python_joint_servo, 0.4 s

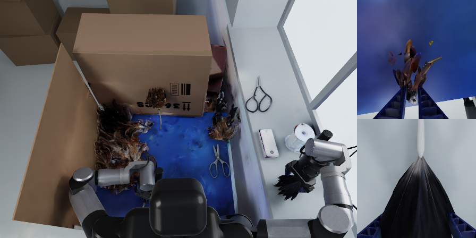R joints -117 -116 117 -83 -111 95 -35, 202 -547 259, -15 2 -99, -91 -39 13, 72. L joints -61 49 -73 -120 73 92 27, 195 152 43, -18 13 -97, -39 -92 -5, 16. Camera -28 -31 1312, 49 -1 -87, -4 -100 -1
right.servo_j([-2.046, -2.028, 2.035, -1.453, -1.940, 1.652, -0.611])
right.gripper.move(0.072)
left.servo_j([-1.073, 0.863, -1.282, -2.093, 1.267, 1.608, 0.465])
left.gripper.move(0.016)

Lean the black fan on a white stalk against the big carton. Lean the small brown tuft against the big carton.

right.servo_j([-2.092, -1.999, 1.973, -1.395, -1.933, 1.749, -0.601])
right.gripper.move(0.065)
left.servo_j([-1.169, 0.908, -1.274, -2.152, 1.368, 1.617, 0.427])
left.gripper.move(0.010)
